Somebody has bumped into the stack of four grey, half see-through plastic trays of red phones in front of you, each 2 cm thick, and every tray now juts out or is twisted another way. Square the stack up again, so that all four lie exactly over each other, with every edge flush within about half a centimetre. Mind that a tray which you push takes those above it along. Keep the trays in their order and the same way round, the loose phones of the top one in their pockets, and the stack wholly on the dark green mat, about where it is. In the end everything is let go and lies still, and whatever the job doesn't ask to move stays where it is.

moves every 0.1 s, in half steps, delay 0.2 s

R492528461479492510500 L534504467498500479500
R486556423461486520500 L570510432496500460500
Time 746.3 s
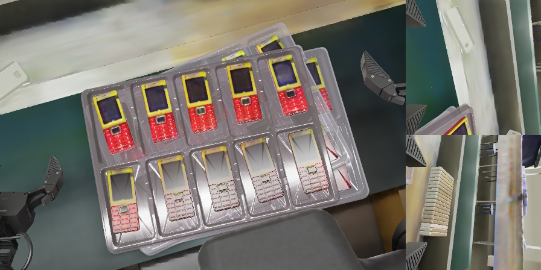C580 R581691333451527583586500551108e609707203 L412729283496560580600502503108e451711161

R494560407454488521500e524474473 L577512412490500455500
R493560400451490520500e533468472 L577510412485502456500e536476459
R495562394448494515500 L574504414482500459500e521474462
R491556394449496515500 L571506409478500460500
R489546393451500516500e521470470 L570500413476500462500
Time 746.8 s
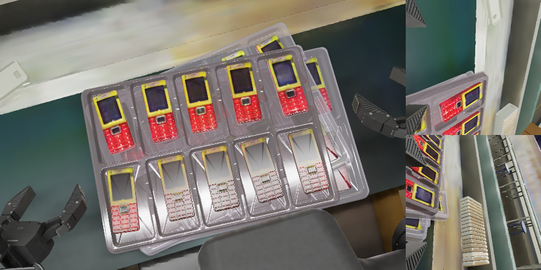C580 R575705311436545562576535554108e613703198 L431731266521562575594466502108e460708155

R487544391449504515500e544424430 L571496417474500461500
R489552375442506514500 L564496416471500465500
R486554368440506511500 L572494405464500459500e442392418
R484550367441506509500e541354417 L584488398458498456500e438360411
R482546367441506509500e537346434 L591482395453498453500e435334412
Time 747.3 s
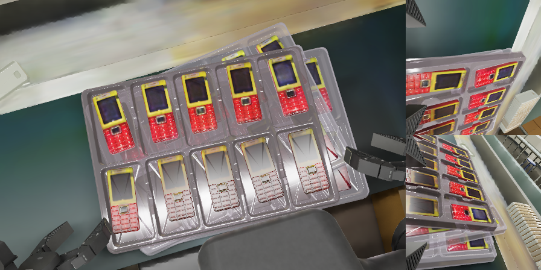C580 R570716283429558539570565531108e620689188 L449730249542565563580440509108e457698145

R482544361439504509500 L592482397449498452500e432320428
R481536363440504511500 L588490407450498456500e440338456
R491520418466502507500e516422491 L551502444472500477500
R498506471487500501500e513458499 L517504479491500494500
R499500494
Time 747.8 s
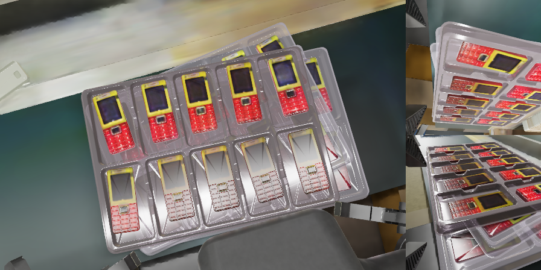C580 R566726253424564513564577493108e626661175 L469726229564564542555423532108e444667131

hold
hold
hold
R471510500 L518504510
R443520500 L536508522
R446510496 L535504518e485494505
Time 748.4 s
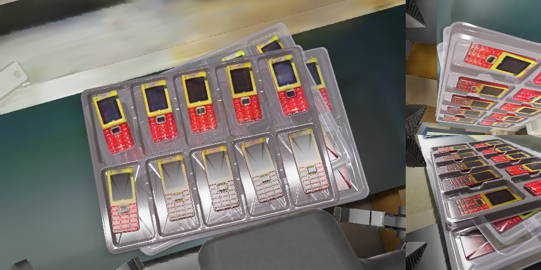C580 R565727251425565511564576491108e628656176 L471726228565564541555423534108e443664130

R443510498e507506508 L535504520e485498505
R436518500e510514512 L538510523
R444510492 L535504518
R444510496501496504500 L535504520500500500500
R436518500 L539508527
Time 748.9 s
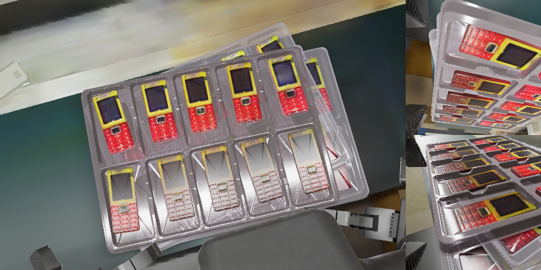C580 R552731250425565511564576490108e628660177 L479728234565564541554423534108e440665132

R443508500e507530516 L536504520
R470496514e521514525 L518498510
R493494523 L503496507e506512501
R504492536502494498500 L504494509500494500500e524512493
R511490541502490498500 L508496512500488500500
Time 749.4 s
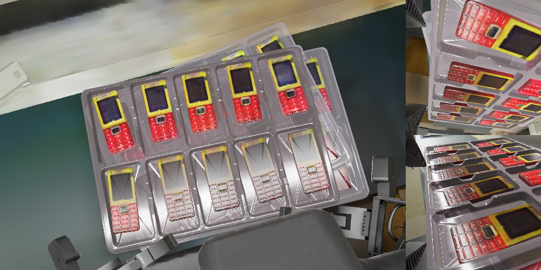C580 R542733252424564510564577491108e630666181 L485729238565565541555424535108e439668133

R515488551502488498500 L512496511502488498500
R516486549502488500500 L512496509500488498500
R516484549504488501500e539514576 L512496509500488500500
R517488551504488499500 L512496509500488500500
R520490556504490499500 L512494509500488500500
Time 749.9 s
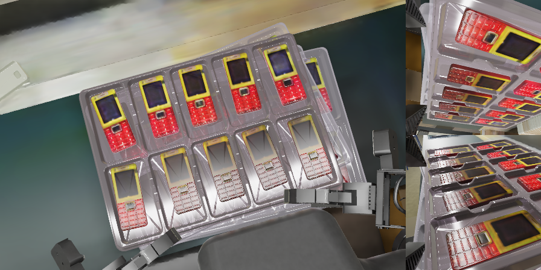C580 R544731260423564502564577497108e642669198 L487729241560564547551423539108e447670131

R522492556504490499500 L512496509500488500500e549504492
R522492556503490497500 L512494509500488498500e547502492
R520490556503490497500 L512494511500488498500
R531494515505502497500 L524498501500500500500
R541500474504514499500 L537498490500514500500
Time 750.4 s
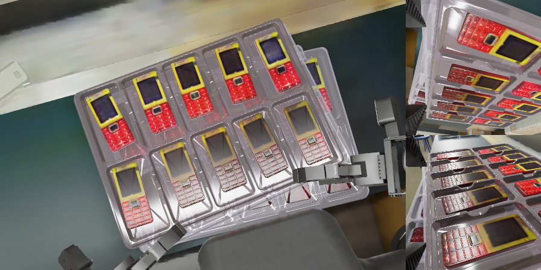C580 R548728270423564493564577504108e648669214 L490728243555564553546423545108e457670128

R543500444500518500500 L540498486500518500500e464508506
R529500459498512500500 L526498491500512500500
R531500460498514500500 L529498490500512500500
R537500451500516500500 L533500489502516500500
R543500442498520500500 L539498488502518498500
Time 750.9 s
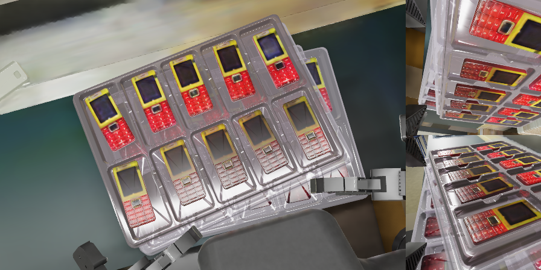C580 R556727263423564501564577499108e642668198 L497727241559565548550424541108e455671129

R531500462500514500500 L526500491500512500500
R513528487500506498500e479490473 L513526497
R500554500e500504502 L506550501e526536510
R493566494 L506562501e530540511
R492566498 L505562503
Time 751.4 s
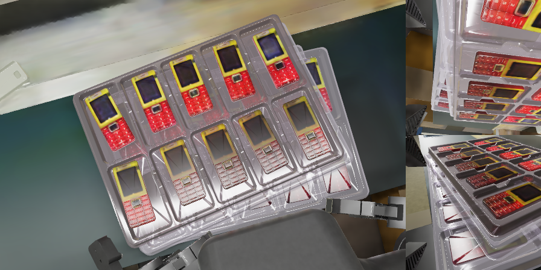C580 R563731254424565509564576493108e630666180 L503731239563565542554424536108e452675131

R490534510e511506515 L501536515
R491506521e532482521 L494510525
R500498516500500498500 L488496526504500501500
R503494523502502498500 L487498522
R504492529 L488496518502498502500
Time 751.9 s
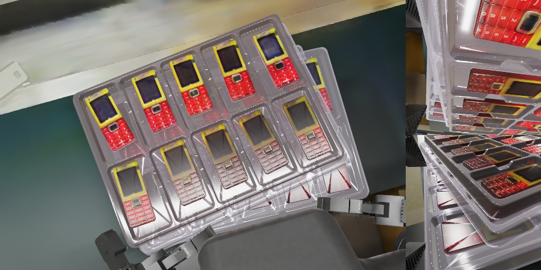C580 R562741256424565508564576493108e632669183 L503740242564564542554424536108e454683134

R503490533 L487496524
R503490533 L484496525
R503488533 L484496525
R503488531 L484494525
R505488534504500501500 L484494525502494500500
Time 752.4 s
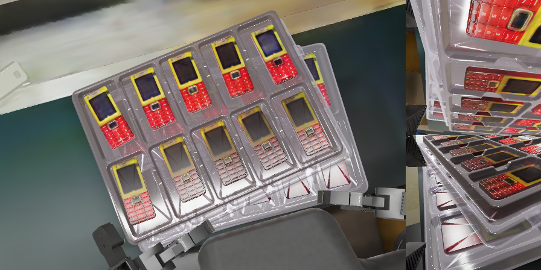C580 R562740259425565508565576493108e635668187 L502739244564565542554424536109e451686137

R505490534 L484494525e500514510
R505490534 L485494523
R508480512502500500500 L491484502
R510472490 L496472479500500500500
R509480488 L500478480
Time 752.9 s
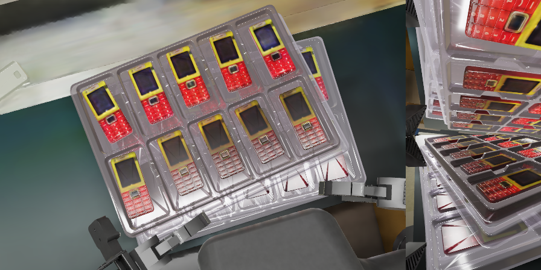C580 R562737264424564507564576494108e639668192 L500737248563564543553423536109e450688138

R504494493e506484499 L498496489
Re508490508
hold
hold
hold
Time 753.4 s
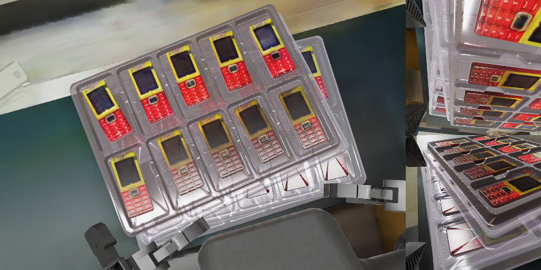C580 R564734262424564508564577494108e639665191 L500734245563564543553423537108e449684136

hold
R482458535518490510500 L492458517518510504500
R463416568536480520500 L484414535536518506500
R458414589549474521500 L473410549543522511500
R459430591549474517500 L468426552542524513500
R459446595550472515500 L467444558542526515500
R457458593548470513500 L464460562539526517500
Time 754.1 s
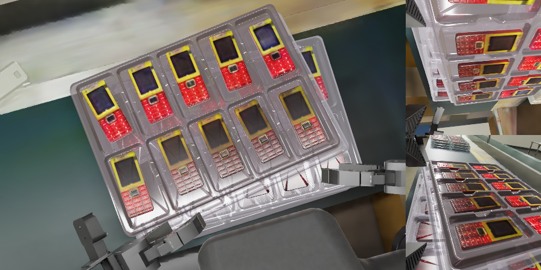C580 R557721274415552511553582522108e641672199 L497719251567556548559420511108e441687141

R458472589547468508500e508548604 L461476565537528518500e437550593
R461482586548466506500e510528603 L459488567535530518500e442544598
R464494578547464502500 L458500569533530519500
R468502573545464500500 L459508565530530521500
R471510565544462495500 L460514563528532523500e437488580
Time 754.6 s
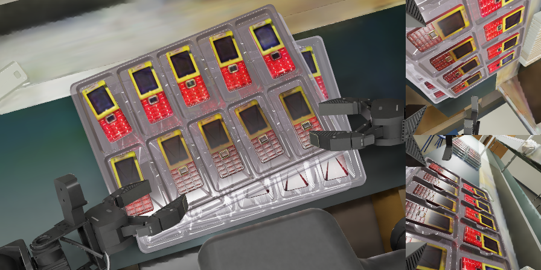C580 R548714297409541506534566567108e643685222 L489713266572551547567433469108e424696161

R474518562541462493500 L458518562526534522500e423458571
R479520557539462488500 L457528554521536525500
R484524554540464486500 L458532552519534527500
R489524549540464484500 L456532550516534528500
R492524545539462482500 L455534547514534530500
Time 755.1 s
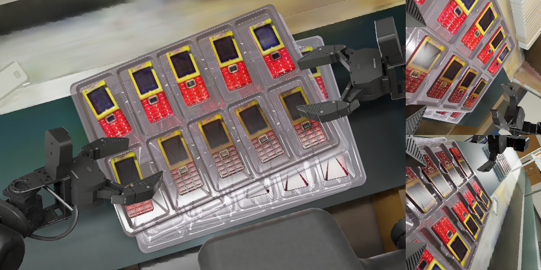C580 R542717314412547493509532594108e645680246 L477718281574557537564458436108e409691181

R495522542539462480500 L451530545514534532500
R497520540539464480500 L452528543512534531500
R500518539536464477500 L450522542509534533500
R502516537534464475500 L450520542509534533500
R500510539534464475500 L450514540507532532500
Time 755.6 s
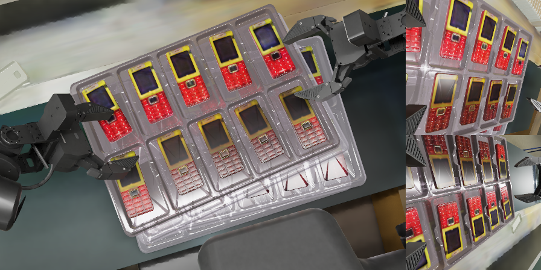C580 R541723324426566485479499598108e642674263 L465726292565573523548484414108e399680198

R500510537535464473500 L449514536505532532500
R500510539533466470500 L449510538505534534500
R500510539532466468500 L449510536505532534500
R498510547528466465500 L449508536503532533500
R498512555527468463500 L447510535501532535500
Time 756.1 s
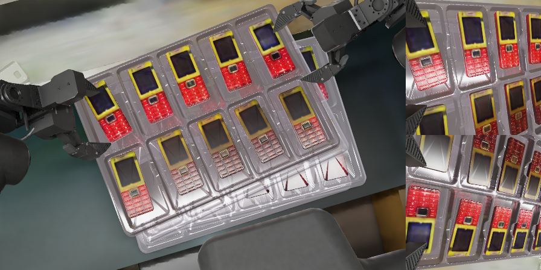C580 R544728333452587488446481582108e633676275 L451730300545589510522500402108e400678214

R493516570525470460500 L448514540501532535500
R489522577524470458500 L448516540501532535500
R478530598520472457500e396478580 L448526542499532534500
R477538614518476455500e378464582 L449532546496532536500
R486520575512486472500 L471522528497518522500e513480542
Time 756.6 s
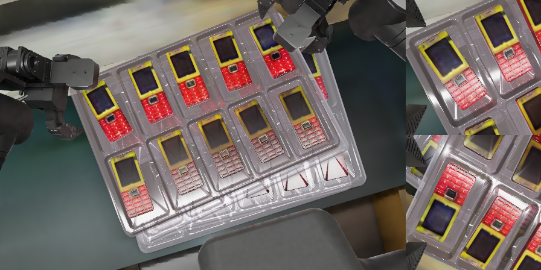C580 R544734350489599501420490559108e617678289 L437734309516599502491503400108e403676228

R491502523502496490500 L492506510499504506500e501480515
R503498505 L493498503
hold
hold
hold
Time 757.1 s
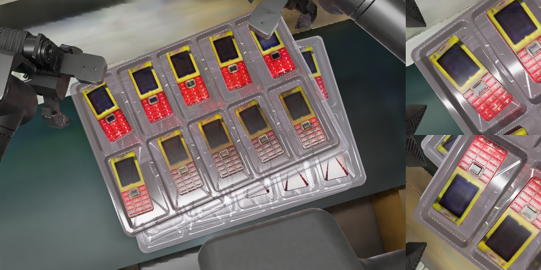C580 R542737362504600507415500553108e603674298 L433738314503600499480500402108e406674235

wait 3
R496524489497500503500 L507524497
R494548480492500507500 L515548495
R503540478489500506500 L525536487
R510516484491500504500 L531508488
R508500490495498503500e518478504 L530492486500500498500
R513496488493496503500e519472506 L525492479e488484489
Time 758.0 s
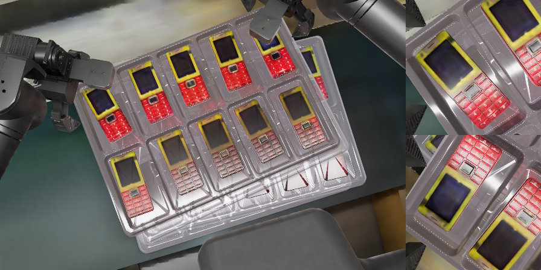C580 R541743359501600502415500552108e604676298 L436743313504600499481500402108e406676235

R517494489494496501500 L528492473500498498500e486480489
R516494493495496503500 L528490473
R515498505500500498500 L502494490
R517498518505502495500 L476500509
R508512512e505484505 L475526511
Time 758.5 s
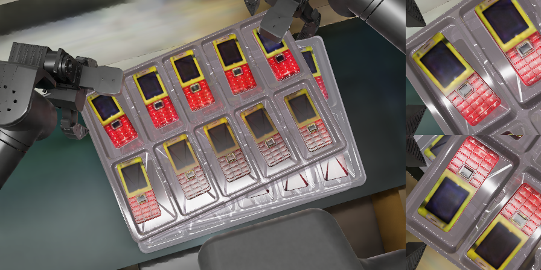C580 R543742357498600497413500549108e607672298 L440741309504600500483501401109e404673233

R502526502e503488503 L489548506
R506534499 L501562496e507510506
R504534501 L499564494e507512506
R503522495498502502500 L513532499
R506510489495500503500 L532506503
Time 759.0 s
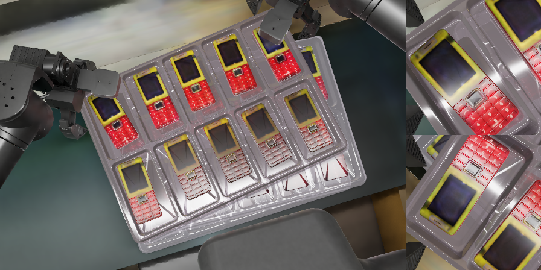C580 R544746359500600500413500550108e607671299 L437750311505600500483501402109e405675233

R514502491495502503500 L537490510500504500500
R520500492 L530488511502506498500
R527500490498506502500e528486492 L532488511502508498500
R530500486495508503500e533484491 L532488511500508498500
R534500485496506501500 L536488514500508498500
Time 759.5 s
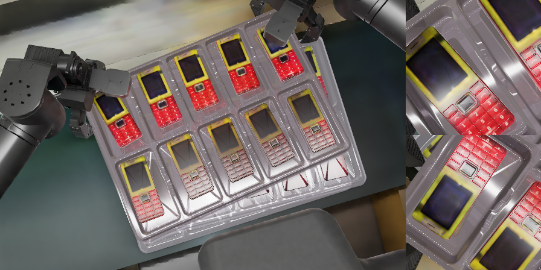C580 R547748357498600497414499551108e609671298 L442752312503600500482500402109e407676236

R532500485498506502500 L534488514500508498500
R531502482498506502500 L534488514500508498500
R531502482496506501500 L534488514503508497500
R531502482496504501500 L532488513503508497500
R533502481496504501500 L534488512500508498500e508486520
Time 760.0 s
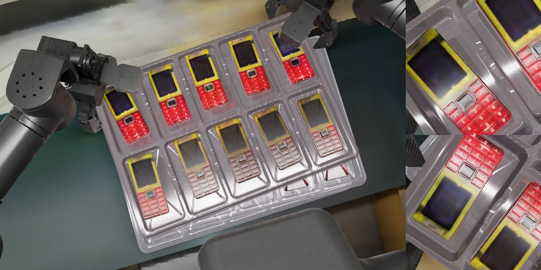C580 R554748354495600495418499557108e617668295 L447750314503600499476500403108e410676240

R533504481496506501500 L534488512500508498500e509484523
R533504481496506501500 L532488513502508498500
R533504481496506501500 L532488513502508498500
R533504481496506501500 L534488514500508498500
R533504481495506503500 L532488511500508498500
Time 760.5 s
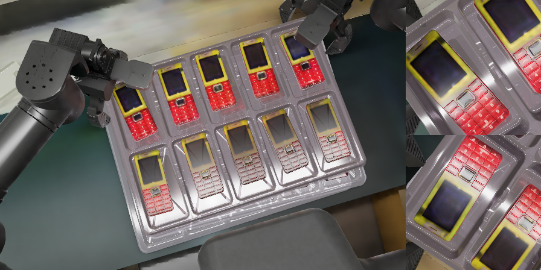C580 R561747350493599493420499560108e623667291 L453748317504600499472500404108e412674244

R533504481495506503500 L532488511500508498500
R535502481496506501500 L532488511500510498500
R533502481494504499500 L532490511500508498500
R522504484 L523492509
R510502494501500496500 L505494503e497482505
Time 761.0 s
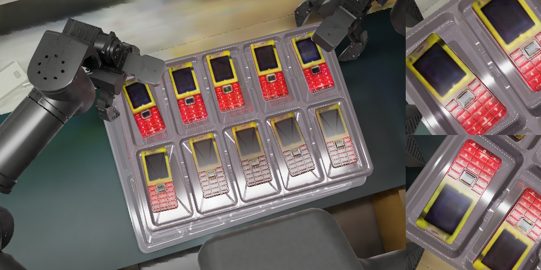C580 R568747347490599490424499565108e628665287 L459747319504600498466500406108e415674248

R504502499506500493500 L494494501e490480500
R502500498506500493500 L488494499
R502500500505500495500 L484498499
R502500500505500497500 L486500497
R500498500505500497500 L486500499
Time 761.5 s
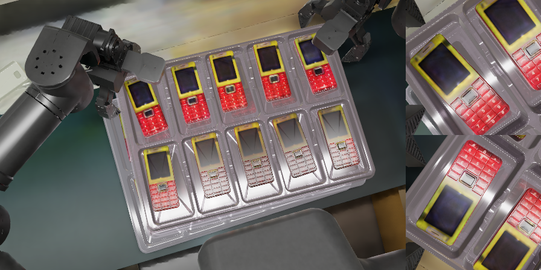C580 R570747347494600493424500565108e630664286 L458745320505600499465501406109e414671249

R502498502505500495500 L486500499500500502500
R500498502505500495500 L486498499
L490498498
L494500499
R504500501 Le498490502
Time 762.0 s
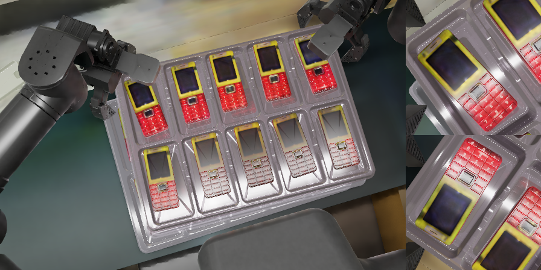C580 R570746347497600497424500565108e630664286 L456745320504600499465500406109e413670248

Le498490502
L496500499
hold
hold
hold
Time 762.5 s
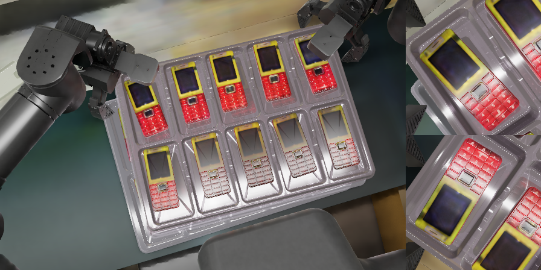C580 R570746347497600497424500565108e630664286 L455745320504600499465500406109e413669248

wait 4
R494488499 L501504496
R488476497 L502510492
R482478500 L501514494
R478484505 L501516496
R479492510 L500514498
R477492513 L500516498
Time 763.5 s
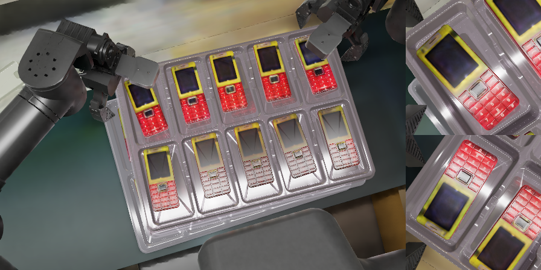C580 R569743347498600497424500565108e630663286 L455747319504600499465500406109e413670247

R496498509 L505516495
R517504506 L508516492
R520530502 L507516495
R511554498 L502518498
R500568492 L500522500
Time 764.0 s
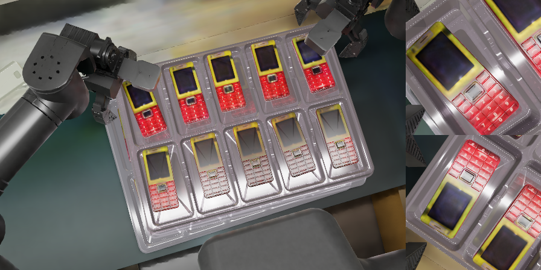C580 R569744349497600498424499565108e629664287 L456750318504600499465500406109e413671247

R498568491 L498522500
R500540484 L498514498
R499512475 L499506496
R499496477 L499502496
R497496475 L499502496
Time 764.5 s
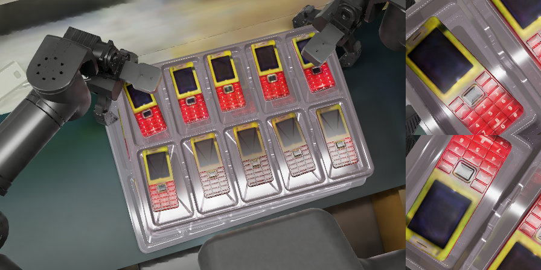C580 R569756347498600498424500565108e628667287 L456753318504600499465500406109e414672247

R482496488 L501502496
R467496503497496503500 L501502494
R459492501499494506500 L501504494
R461486500501496506500 L501504496
R454484496503496507500 L496502491498498500500
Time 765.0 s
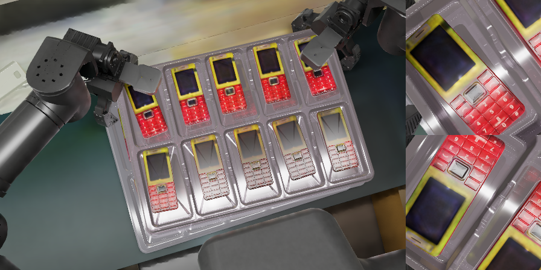C580 R569755345498600497424501565108e629667286 L456753317504600499465500406109e413672246

R452484494501494506500 L490500488
R455486492499494506500 L485500486500498500500
R451486491499492506500 L485500484500496500500
R449486489501492506500 L487500483
R449484489501492506500 L487498485
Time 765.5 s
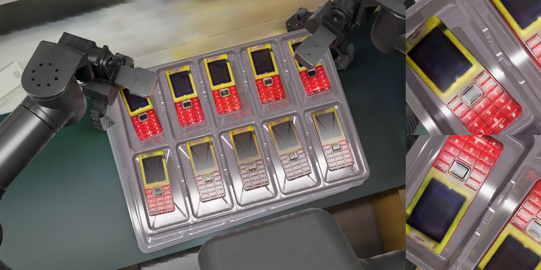C580 R565754345498600497424500565107e627667287 L453753315504600499466500406109e411672244

R448486486499492506500 L487498485500498500500
R448486486499492506500 L487500485
R448486486499492506500 L487500483498496500500
R448486486499492506500 L487498483
R465488490499494506500 L490498492
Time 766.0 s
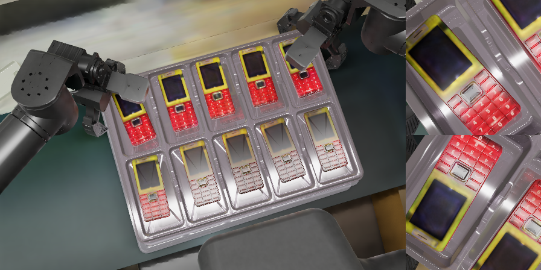C580 R560752345498600498422500563107e625668288 L449753312503600499469500405109e408671241

R482490496499496504500 L494498499
R492492498 L496498501
R496492499 L496498501
R502494502 L493496503
R505496503 L493496503
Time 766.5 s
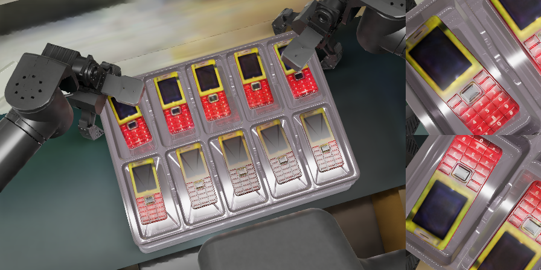C580 R557751344498600497421500561107e624668289 L448752310504600498470500405109e407671239

R509496506500500498500 L493496503
R513496507 L495498503
R509498504 L497498503
R503500503
hold
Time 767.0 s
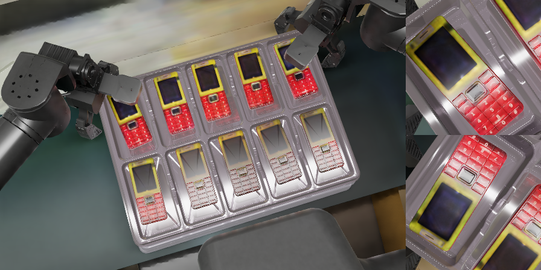C580 R559750345498600497421500561107e625668289 L446752311504600498470500405109e407671239

hold
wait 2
R496528499 L501526496
R495558497 L501552494
R498558489 L501552488
R503530484 L501526484
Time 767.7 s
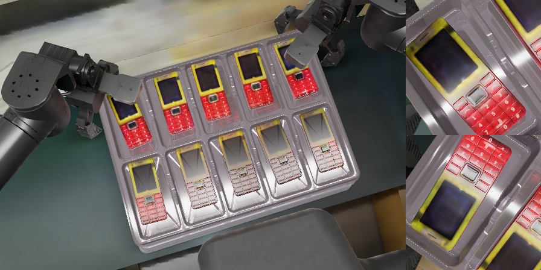C580 R559753346497600498421499561107e625668289 L446754311504600499470501405109e407671239

R507506485496500501500 L503506486
R512500482 L506500483
R517498479494500501500 L507500479498500498500
R503502488496500499500 L502504490
R488504499500500498500 L498506500500500502500
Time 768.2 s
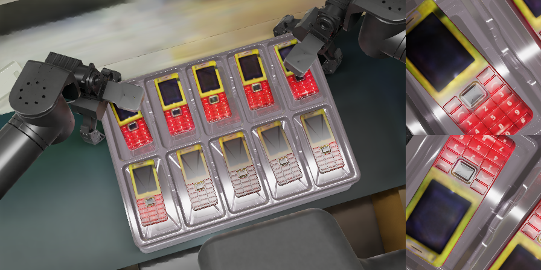C580 R559758343496600496421499561107e624670288 L447758309504600499470501404109e407673238

R476502497502498500500 L498506500
R473496494499498504500 L501504496
R474492490499498506500 L501504496
R466492486498498508500 L499504494
R461488483498496508500 L497504493
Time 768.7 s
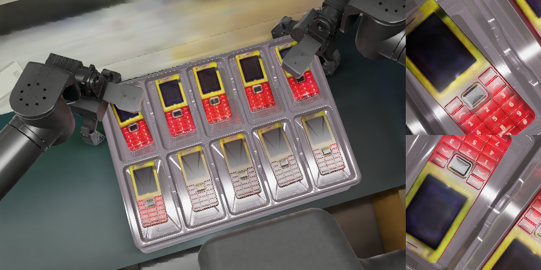C580 R558758343497600496421500561108e624670289 L447758309504600499470501404109e407673237

R455486480498494508500 L497504493
R453486479499494506500 L497504493
R453486479499494506500 L497506493
R481494492499496504500 L507502479497502497500
R506500501498496500500 L516498465493502494500
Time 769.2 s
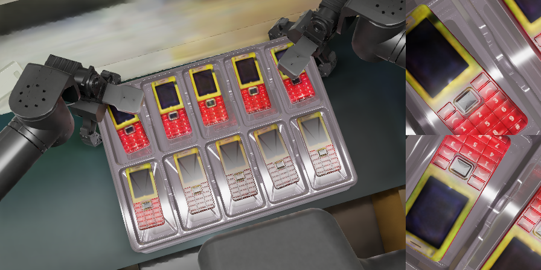C580 R556757342497600496421500562107e624671289 L447759308503600499470500404109e406673237

R508508502500498498500e499512496 L518498463491502494500
R508516502e499514494 L520500464492504492500
R504512482498500500500 L511502488498502498500
R506500473494498499500 L504504509503502503500
R506498481 L504506509
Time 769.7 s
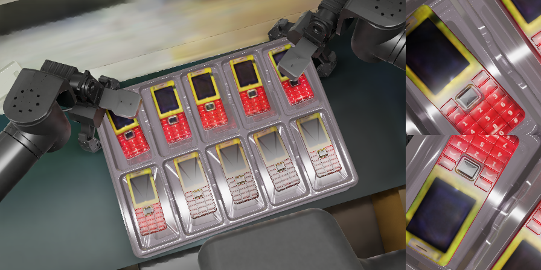C580 R556759341497600497420500560107e624672288 L447758304506600497471499404109e405673234

R507498477494498501500 L500506502e503512497
R506498471491498502500 L497506497501498504500e501510494
R503498484494498501500 L498504498
R501500496498498500500 L500500500
R500500502500498498500 L498498502
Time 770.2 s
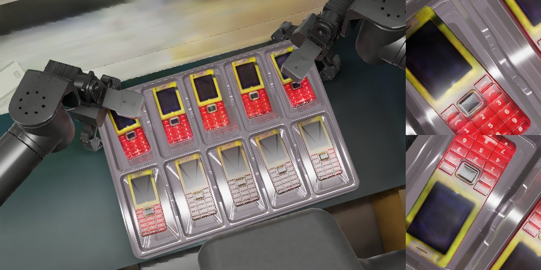C580 R558758339496600494421501561107e625671287 L447759305504600499471500404109e406674235

R499500506502498498500 L495496503
R498500510502500498500 L495496503
R499498512504502499500 L497496503
R497498512 L497496503
R498498508
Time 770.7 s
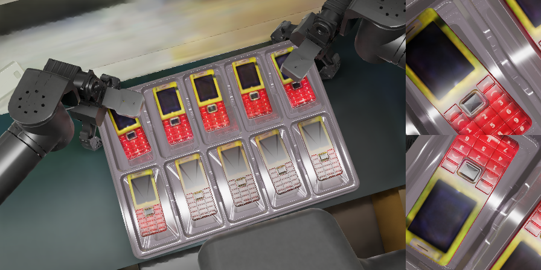C580 R558758340498600495420501560108e625671288 L447758306503600499471500404109e406674235

R499498506
hold
hold
hold
hold
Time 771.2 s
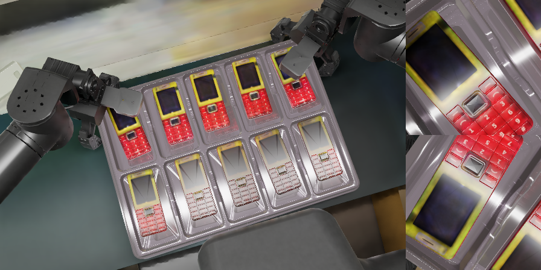C580 R557757342498600497420500560108e624671288 L446757306503600499471500404109e406673235

L502476498
L505456497502500502500
L506450501
L506462499
L510478502
L515488505
L515494505
